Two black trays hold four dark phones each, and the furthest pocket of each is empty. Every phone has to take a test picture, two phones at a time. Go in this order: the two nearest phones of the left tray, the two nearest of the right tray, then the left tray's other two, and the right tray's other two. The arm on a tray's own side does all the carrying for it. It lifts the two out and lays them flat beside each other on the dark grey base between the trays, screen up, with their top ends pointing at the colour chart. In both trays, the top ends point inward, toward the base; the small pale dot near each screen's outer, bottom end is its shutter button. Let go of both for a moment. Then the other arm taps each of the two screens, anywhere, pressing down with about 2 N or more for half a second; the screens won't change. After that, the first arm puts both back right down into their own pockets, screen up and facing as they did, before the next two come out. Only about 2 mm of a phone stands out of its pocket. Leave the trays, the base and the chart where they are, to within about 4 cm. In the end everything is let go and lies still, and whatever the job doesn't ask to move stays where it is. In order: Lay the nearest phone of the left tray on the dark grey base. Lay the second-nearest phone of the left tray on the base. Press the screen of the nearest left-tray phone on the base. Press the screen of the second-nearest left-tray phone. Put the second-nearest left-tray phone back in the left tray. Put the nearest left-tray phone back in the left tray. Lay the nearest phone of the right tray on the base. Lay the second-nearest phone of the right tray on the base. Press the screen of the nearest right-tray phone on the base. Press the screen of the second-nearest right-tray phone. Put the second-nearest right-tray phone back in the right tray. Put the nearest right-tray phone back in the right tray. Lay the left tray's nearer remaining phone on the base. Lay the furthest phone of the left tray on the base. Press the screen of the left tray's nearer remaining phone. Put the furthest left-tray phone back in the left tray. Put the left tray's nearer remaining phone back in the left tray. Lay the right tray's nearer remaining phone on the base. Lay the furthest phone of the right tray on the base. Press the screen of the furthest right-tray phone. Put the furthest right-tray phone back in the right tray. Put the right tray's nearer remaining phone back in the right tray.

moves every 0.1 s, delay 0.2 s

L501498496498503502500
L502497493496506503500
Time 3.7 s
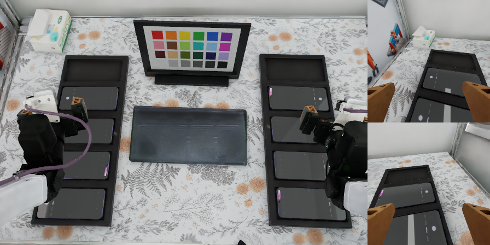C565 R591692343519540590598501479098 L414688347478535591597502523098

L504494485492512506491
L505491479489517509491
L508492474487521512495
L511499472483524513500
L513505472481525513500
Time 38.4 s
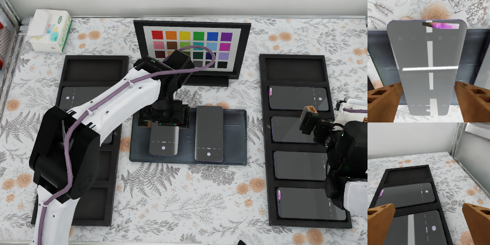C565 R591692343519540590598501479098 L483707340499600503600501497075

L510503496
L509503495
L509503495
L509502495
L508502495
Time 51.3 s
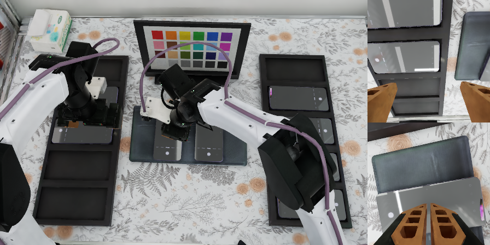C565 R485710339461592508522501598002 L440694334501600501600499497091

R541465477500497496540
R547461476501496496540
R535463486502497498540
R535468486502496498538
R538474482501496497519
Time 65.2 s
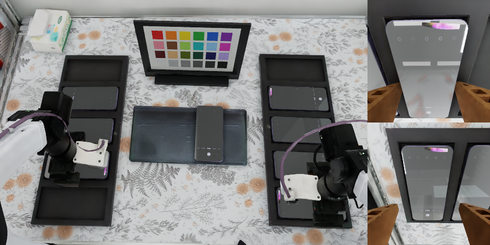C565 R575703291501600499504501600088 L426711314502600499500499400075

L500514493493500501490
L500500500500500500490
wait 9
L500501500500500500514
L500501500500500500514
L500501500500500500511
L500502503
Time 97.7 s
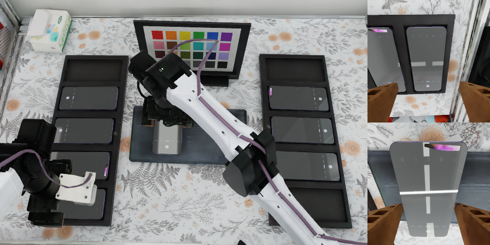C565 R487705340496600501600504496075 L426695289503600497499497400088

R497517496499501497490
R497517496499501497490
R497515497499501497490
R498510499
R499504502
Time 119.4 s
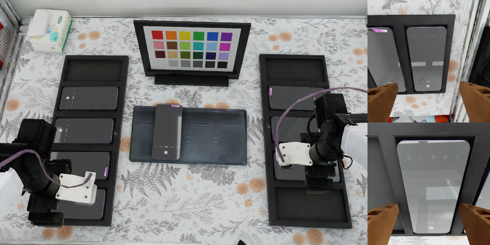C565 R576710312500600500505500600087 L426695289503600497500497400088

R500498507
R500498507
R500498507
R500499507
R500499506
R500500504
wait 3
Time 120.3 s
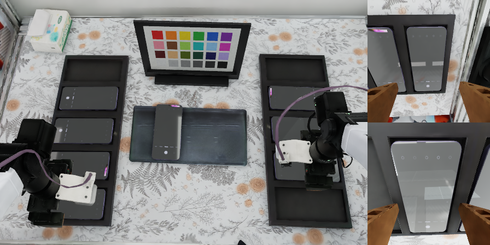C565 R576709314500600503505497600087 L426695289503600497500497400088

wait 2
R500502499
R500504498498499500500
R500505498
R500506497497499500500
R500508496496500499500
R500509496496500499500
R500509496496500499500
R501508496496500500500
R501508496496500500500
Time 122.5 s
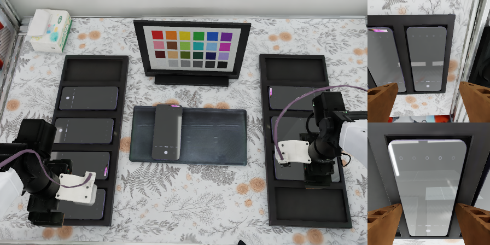C565 R576711314500600500505500600075 L426695289503600497500497400088

R500501499500500500488
R500501499500500500488
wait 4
R500496501502500500490
R500491503504500500490
R500485505506500500490
R500480506508500500490
R500474505508500500490
R500469505508500500490
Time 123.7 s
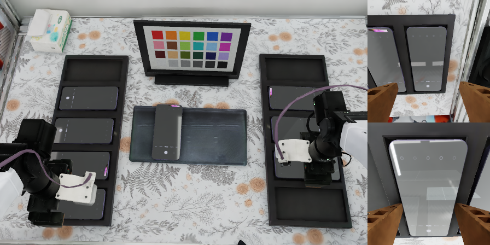C565 R576709315500600503505497600075 L426695289503600497500497400088

R495472504505504500490
R489475504502507501490
R479478505499515501490
R471479507498522501490
R467483507496527501490
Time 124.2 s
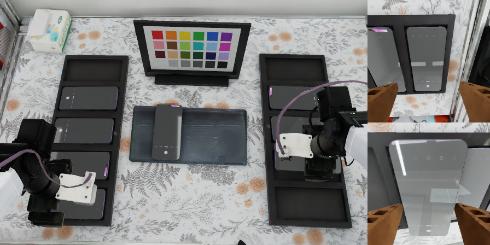C565 R573702318499599512509488599075 L426695289503600497500497400088

R468489507494531501490
R471496505493533501490
R472498504493534501490
R471498505494534500490
R470497507495534500490
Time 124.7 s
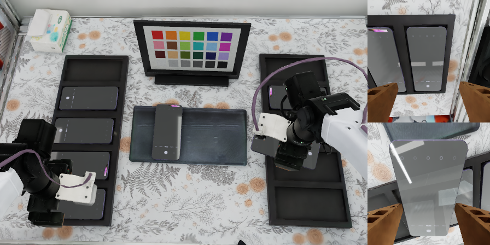C565 R558698323498599511538491592075 L426695289503600497500497400088

R469498508495534500490
R470498508495534500490
R471498507495533499490
R470498507495533499490
R470498507495533499490
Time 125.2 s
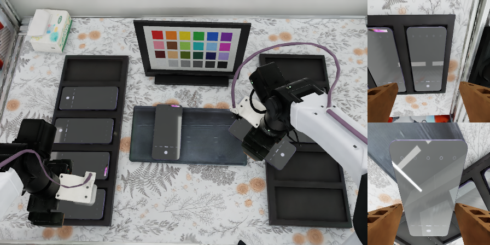C565 R544698328498600508569496572075 L426695289503600497500497400088

R471499507494533499490
R471500506494533499490
R471500505494533499490
R470501504494532499490
R469502504494532499490
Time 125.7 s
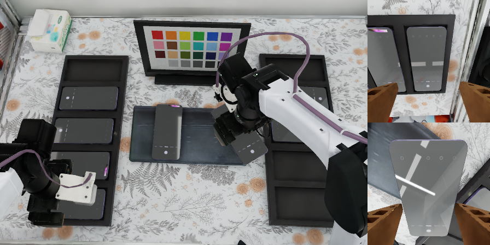C565 R530698333497600506590500543075 L426695289503600497500497400088

R469505504494532499490
R471507503493531499490
R482507499494524499490
R488508497494520498490
R491509496494517498490
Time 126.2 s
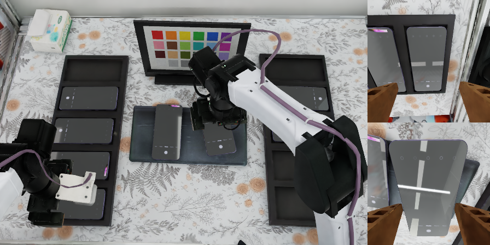C565 R516699338496600505599503510075 L426695289503600497500497400088

R493513498495512498490
R496517496496507498490
R500517495496504497490
R500517496497502498490
R500519496497501498490
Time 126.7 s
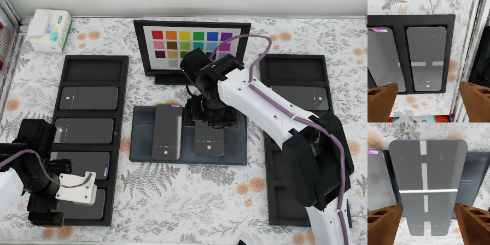C565 R514702338497600503600504496075 L426695289503600497500497400088

R501520495497501497490
R500520496497500497490
R500520496497500498490
R500518496498500498490
R500516496498500498490
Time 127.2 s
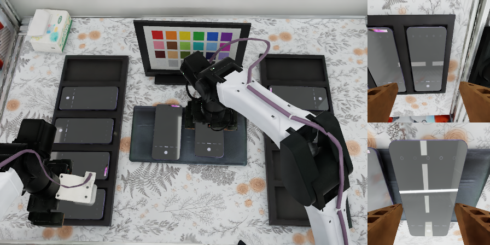C565 R514705338497600502600503496075 L426695289503600497500497400088

R500512496498500498490
R500510497498500498490
R500510496497500498490
R501510495497500498490
R500509496497500498490
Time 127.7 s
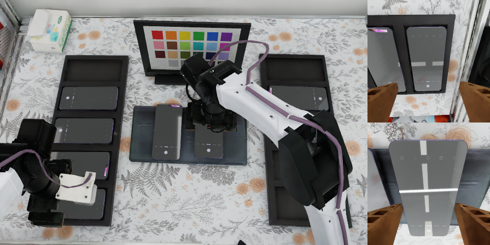C565 R514707338497600503600503496075 L426695289503600497500497400088

R500506497
R501502498
hold
R501498500
R501498500
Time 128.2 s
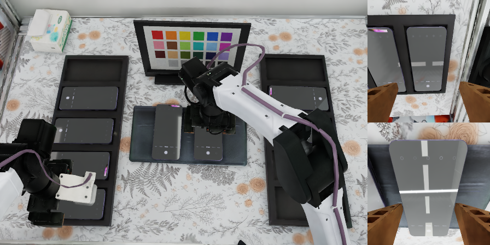C565 R514709337498600500600502496075 L426695289503600497500497400088

R501498500
R501498500
R501498500
R501498500
R501498500
R501498500
R501498500
R500498500
hold
R499498501
R500498501
R500499501
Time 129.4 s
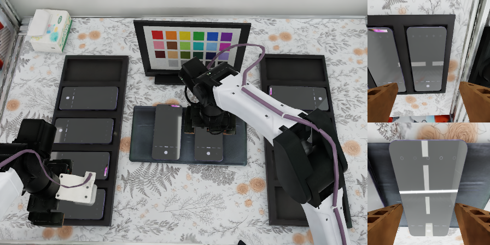C565 R514709337499600500600501496075 L426695289503600497500497400088

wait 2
R500505499499500499490
R501511498498500498490
R502515497497500497490
R503519496496500497490
R503517496496500497490
R503514496497500497490
R502512497497500498490
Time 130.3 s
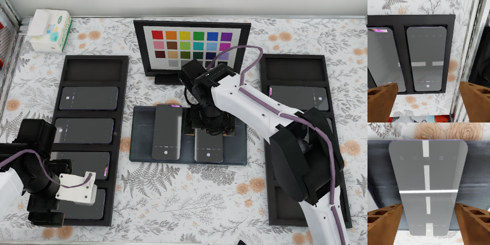C565 R514712336500600498600500496075 L426695289503600497500497400088

R502509498498500499490
R502510498498500499517
R502510498498500498517
R501510497498500498513
R501510497
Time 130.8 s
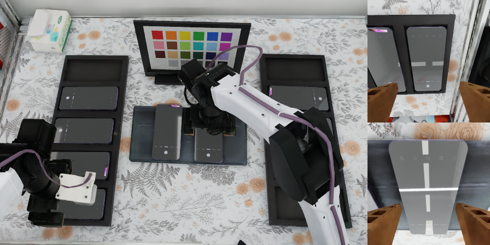C565 R514712336500600498600500496090 L426695289503600497500497400088

R502510497
R503510497
R501501499500500500500
R499490501503500502500
R498480503505500504500 L508502507500499499500
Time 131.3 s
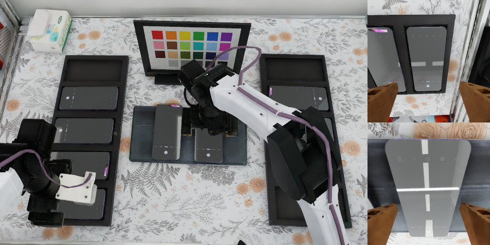C565 R514713336501600497600499495090 L426695289503600497500497400088

R497472504507500505500 L515503513500499497500
R496466505508500506500 L525502523501498495460
R496461506509500507500 L533500533503496493460
R496460505509500507500 L538497540505495492460
R504465503507500506500 L540497541505494491460
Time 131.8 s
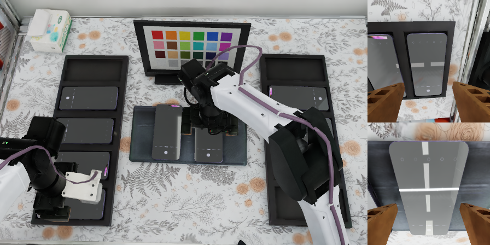C565 R514710337499600499600501495090 L431697292505600494499494400049

R512470500505500504500 L540497541505494490467
R519474497504500503500 L540497540504494490487
R532479495503499502500 L540497539504494490500
R542482494502499501500 L540497538504495490500
R546483494502498501500 L540497536504495490500
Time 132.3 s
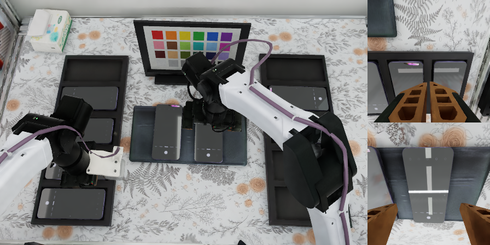C565 R517704336497600502600504494090 L445697305513599496503496400003

R534483498504497502500 L533498530503496491500
R532483497504496502500 L533498530503496491500
R534483497505496502500 L535499531503496491500
R541483495504496502500 L539499534503496490500
R534484498505497502500 L534499529503497491500
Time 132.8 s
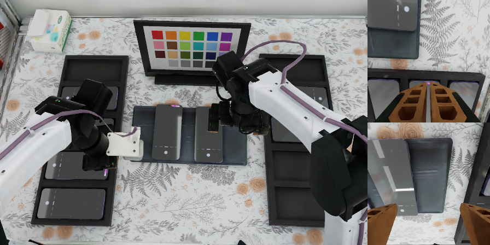C565 R533702332499600498600501493090 L455696314521598498507497400003

R534484499505496502500 L534500530503497491500
R535485496505495502500 L536501531503497491500
R541486494504495501500 L540502535503497490500
R535486496504496501500 L534502529503497491500
R526486497505496501500 L535503530503497491500
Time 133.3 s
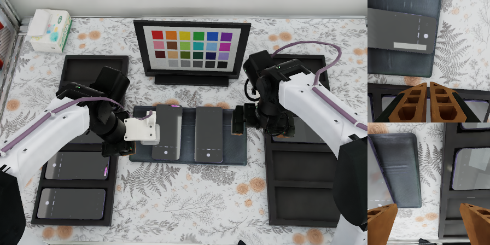C565 R549699330499600497600501492090 L466697323527596500510497401003

R519488495504495501500 L535504530503497491500
R518489493503495501500 L537506530503498491500
R517488495503496501500 L534506527503498491500
R514488495503497500500 L527504522503498492500
R508490493502497500500 L523504519503499493500
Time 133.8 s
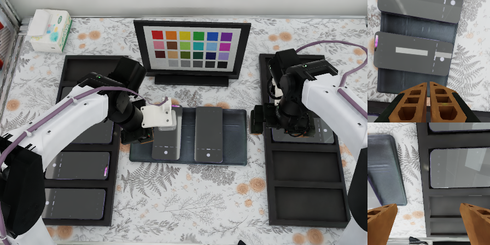C565 R557697330498600498600502493091 L476700331533594501513497401003

R505491493502497500500 L521506517502499494500
R504491493502497500500 L520507516502500494500
R504491493502498500500 L519508515502500495500
R504491493503498500500 L518507514503500495500
R503492495502498501500 L518506514503500495500
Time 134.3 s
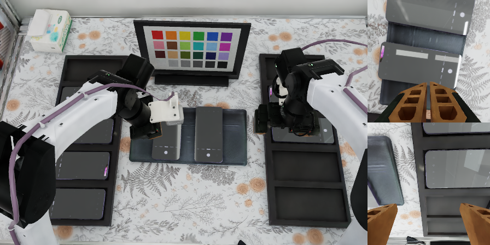C565 R558697330498600498600502494091 L480702335536593502514497401003

R502495498 L518506514503500494500
L517505513503500495500
L516503512503500495500
L514502510502500496500
L513501510502501496500
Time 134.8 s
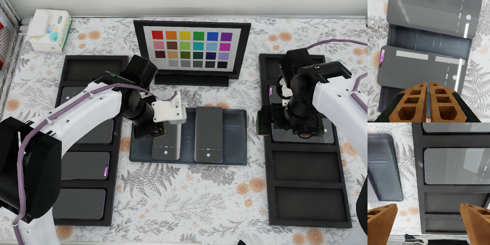C565 R559694329498600500600502496091 L481705336537593503515497401003

L512501509502501496500
L512501508502501496500
L511501507502501496500
L510501506502501497500
L507500505
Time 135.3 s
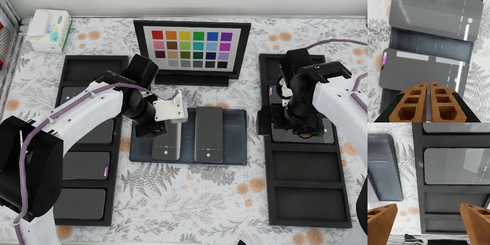C565 R559694329498600500600502496091 L483705337539592503515497401003

L504499503
L502499502
hold
hold
hold
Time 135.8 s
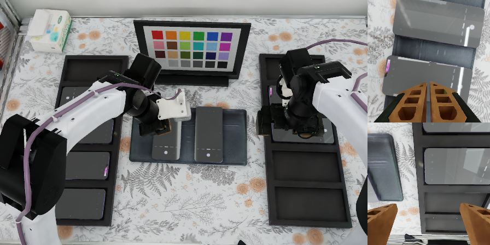C565 R559694329498600500600502496091 L485705339541591505514499401003

L500506501
L501510502
L501512503
L501512502
L500510501
L500509500
L499510498
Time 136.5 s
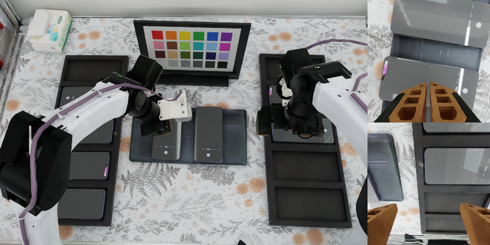C565 R559694329498600500600502496091 L486708340541591505514499401003

L498512496
L497512495
L497513493
L496512492497500501500
L496512491497500501500
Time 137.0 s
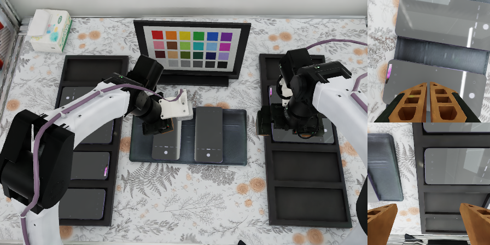C565 R559694329498600500600502496091 L486709342542590507515501401003

L495511490497500501500
L495511490497500502500
L495510490497500502500
L495510491497500502500
L496508492497500502500
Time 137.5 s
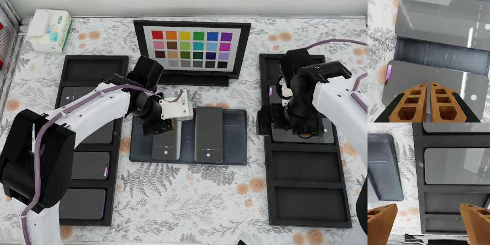C565 R559695329498600500600502496091 L487710342542590507514501401003

L497505495
L498503497
L498503497
L498503497
L498503497
L498503497
L498503497
L498503497
L498503497
L498490498
L498476498
L507471498
L516467498
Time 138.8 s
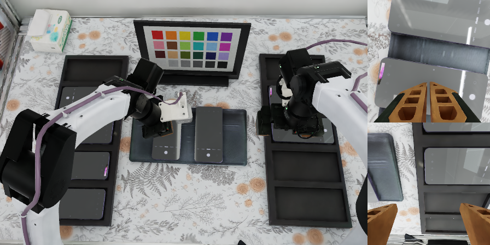C565 R559695329498600500600502496091 L486711340542591505514499401003

L532466502
L541469505504499499500
L538476506503498499500
L538486506502497500500
L536492506502496501500
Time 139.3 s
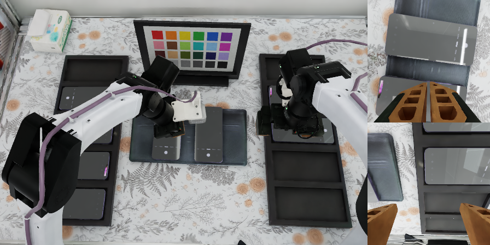C565 R559695329498600500600502496091 L498704337542591503511498401003

L535493507502496501500
L524490509503497500500
L518493511504497500500
L513496512504497500500
L514498513504497499500
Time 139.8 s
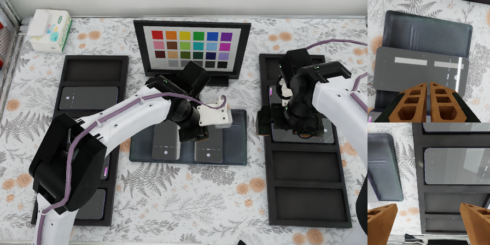C565 R559695329498600500600502496091 L510707334541591501512495401003

L515496512505498499500
L513494514506498498500
L511492517507498497500
L510494518507498497500
L510496518507499497500
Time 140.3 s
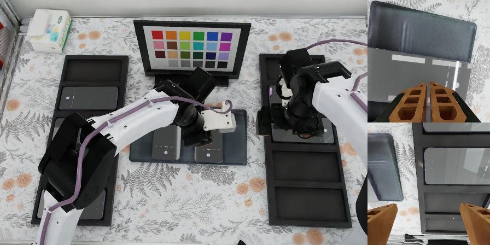C565 R559695329498600500600502496091 L511711332538593499514493401003

L509498518507499497500
L509500518507499497500
L510502518507499497500
L510503518507499497500
L510503518507499497500
L509502518507499497500
L509503518507499497500
L510503518507499497500
L510502518507499497500
L510502518507499497500
L509502518507499497500
L509503518507499497500
L510503518507499497500
L510502518507499497500
L510503518507499497500
L509503518507499497500
L510488518507499497500
L509475518507499497500
L499469518507500498500
L489464517507500500500
L472466515506501502540
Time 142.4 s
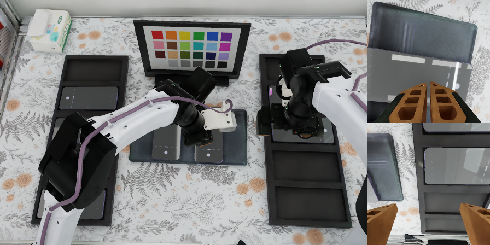C565 R559695329498600500600502496091 L512710334539592500514494401003

L460464514507502504540
L451460516508502504540
L447462513508503505540
L447466509507504506537
L448472507506505507518
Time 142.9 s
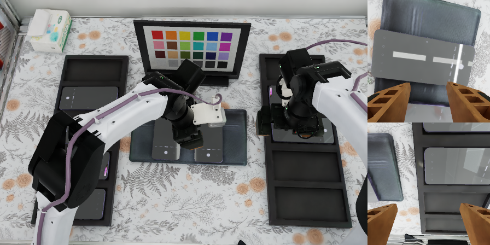C565 R559695329498600500600502496091 L500706336534594500514495401071

L447475505506505507500
L446476505506505507500
L446476505506505507500
R493502501 L447476506506505507500
R486504502 L446477506506506507500
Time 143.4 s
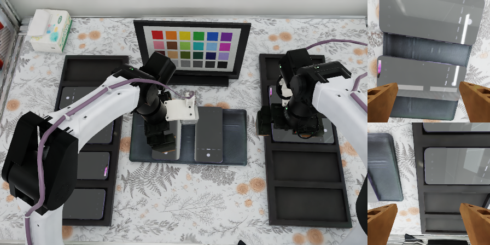C565 R559695329498600500600502496091 L482704337526597499512496401088

R480505503 L446478504506506508500
R467504507502500500506 L447479504506506508500
R457501511503501500506 L448479503505506508500
R451499515505501500500 L449479503505506508500
R462495516505502501500 L459479502505505506500
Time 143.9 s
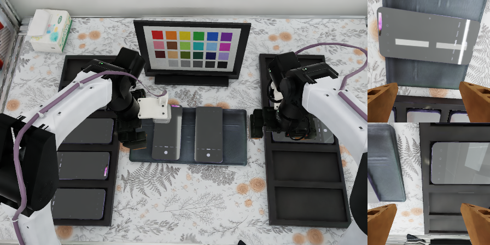C565 R552699327499600496600501498096 L464704338519598500509498400088

R463495515505503501500 L458481501505505507500
R461496515505503501500 L457481501504505507500
R455497515504503501500 L451482501504505508500
R461497510503502500500 L458482501504504507500
R462496509503502500500 L457483500504505507500
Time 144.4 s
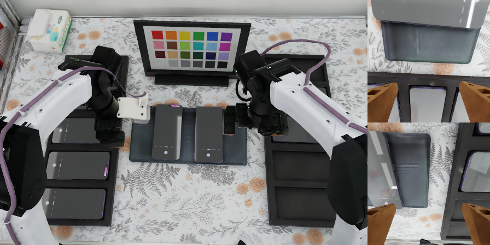C565 R536700332498600498600502498096 L450704340512599500506499400088

R463495508502503500500 L457484500504505507500
R459494509502503499500 L452484500504505508500
R466495504 L458484500504504507500
R472499501 L464485501505505507500
R480501499500502497500 L469486502505505506500
